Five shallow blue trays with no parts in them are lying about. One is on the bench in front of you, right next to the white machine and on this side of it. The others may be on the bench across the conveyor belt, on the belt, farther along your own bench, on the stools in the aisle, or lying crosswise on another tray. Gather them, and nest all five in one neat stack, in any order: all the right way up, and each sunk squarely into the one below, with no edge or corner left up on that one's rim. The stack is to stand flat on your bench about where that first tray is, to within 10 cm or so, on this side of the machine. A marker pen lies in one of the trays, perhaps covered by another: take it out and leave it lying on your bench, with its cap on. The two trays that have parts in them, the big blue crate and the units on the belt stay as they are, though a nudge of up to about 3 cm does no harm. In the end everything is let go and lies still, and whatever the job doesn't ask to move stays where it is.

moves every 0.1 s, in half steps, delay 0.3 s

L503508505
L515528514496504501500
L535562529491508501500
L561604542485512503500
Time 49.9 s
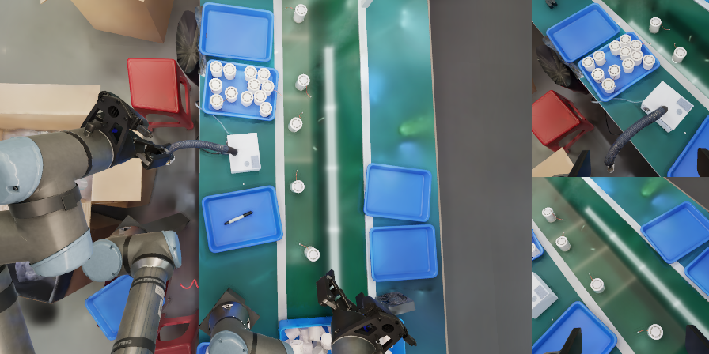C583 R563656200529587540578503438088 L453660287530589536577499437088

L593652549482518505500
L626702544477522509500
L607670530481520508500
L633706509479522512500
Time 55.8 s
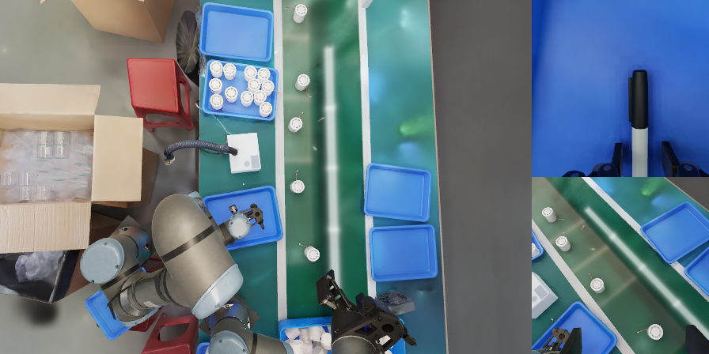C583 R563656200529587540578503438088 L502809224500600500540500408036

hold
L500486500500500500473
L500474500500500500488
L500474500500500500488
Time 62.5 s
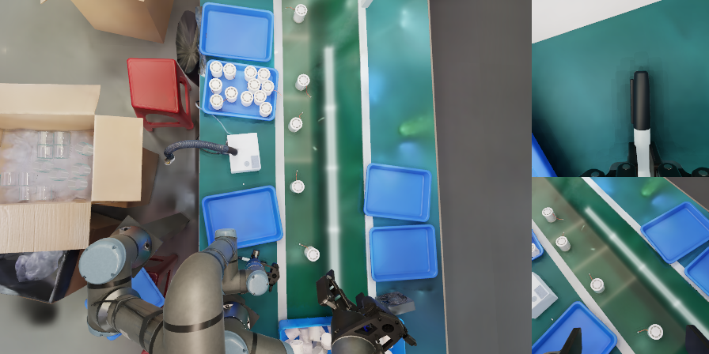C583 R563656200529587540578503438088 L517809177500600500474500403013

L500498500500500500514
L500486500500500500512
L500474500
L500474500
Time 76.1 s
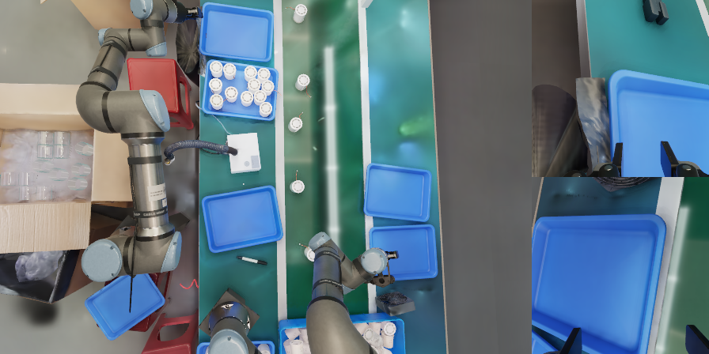C583 R651778184552584485415550483088 L460788446551574544585449488035

R500528476502512499500
R500516486
R500508493
R500504497
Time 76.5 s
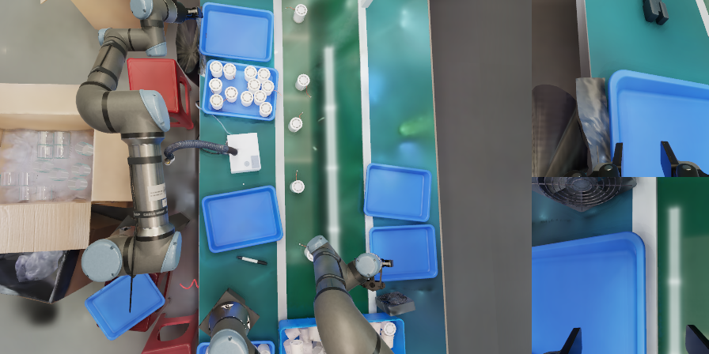C583 R652788175552583481415553498088 L460788446551574544585449488035

hold
hold
hold
hold
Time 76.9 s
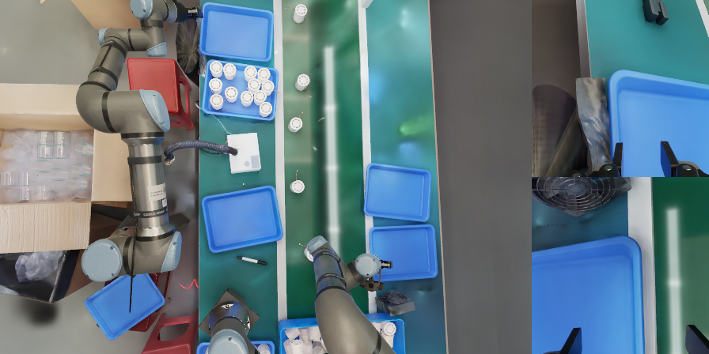C583 R652789174552583480415553499088 L460788446551574544585449488035

hold
R503510505505496504483
R506520513510494508483
R509526516514492510483
R511532519516490513490
R512536521520490515471
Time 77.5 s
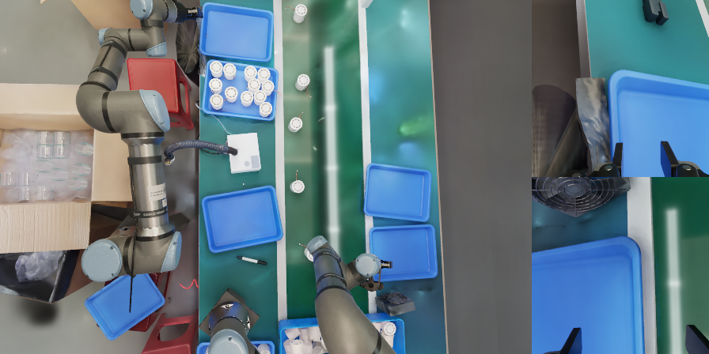C583 R652790174551584480415552500088 L460788446551574544585449488035

R513538522521488517477
R513536522519490516477
R514536520519490516466
R513536518518490515479
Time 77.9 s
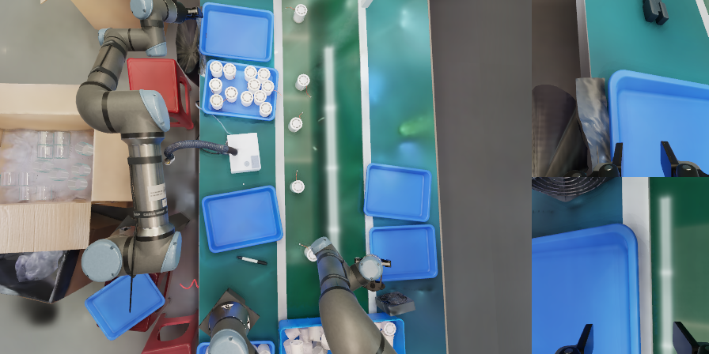C583 R653793176547587488412548500070 L460788446551574544585449488035

R513536515512492511490
R515538511510494508489
R516538509505496504500
R516538506
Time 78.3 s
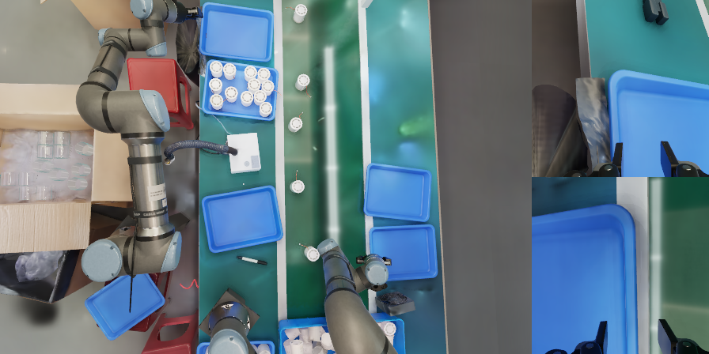C583 R655798178542591497409542500043 L460788446551574544585449488035

R517536503
R517534503
R511526502
R508516501
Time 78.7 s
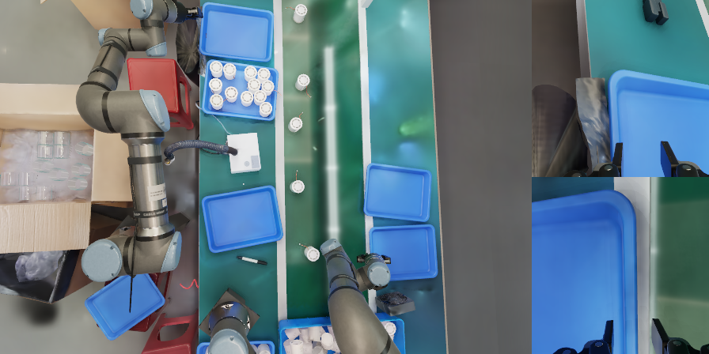C583 R656803179540592500408540499036 L460788446551574544585449488035

R504508502
R503504500
hold
hold
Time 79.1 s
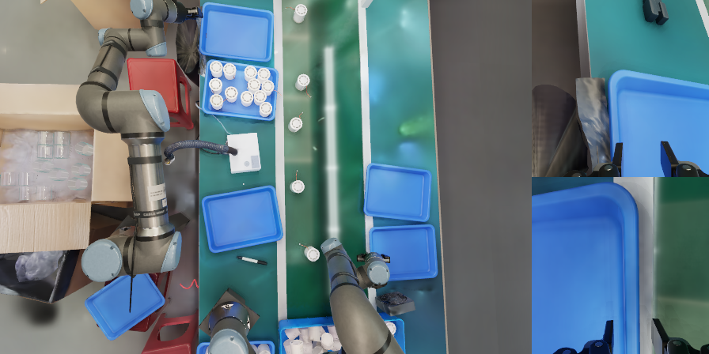C583 R658806180540592500408540499036 L460788446551574544585449488035

R501498502500500500463
R501498502500500500463
R500498503500500500463
R498498501
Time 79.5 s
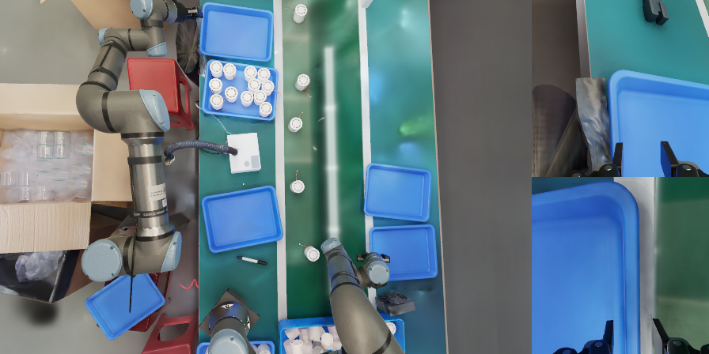C583 R658806180540592500408540499036 L460788446551574544585449488035

R498486501500500500476
R498474501500500500487
R498472501500500500487
R500464500500500500487
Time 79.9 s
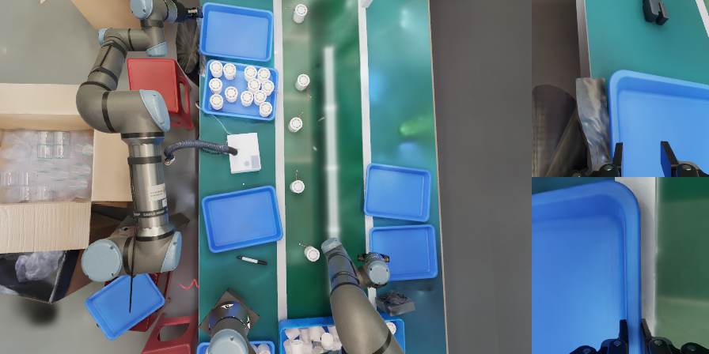C583 R658806180540592500408540499013 L460788446551574544585449488035

R500460500
R500464500
R500460500
R500458500
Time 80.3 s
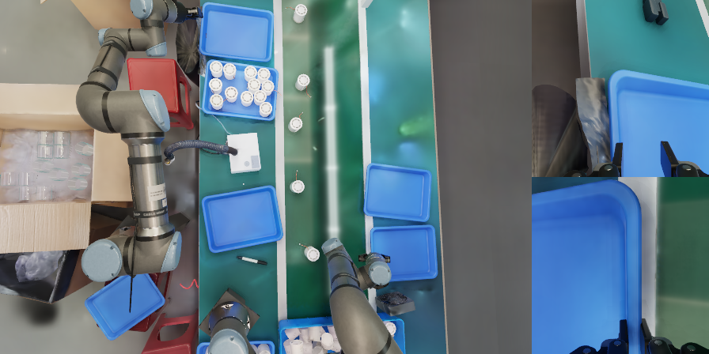C583 R658803180540592500408540499013 L460788446551574544585449488035

R500464500
R500474500
R500482500
R500490500
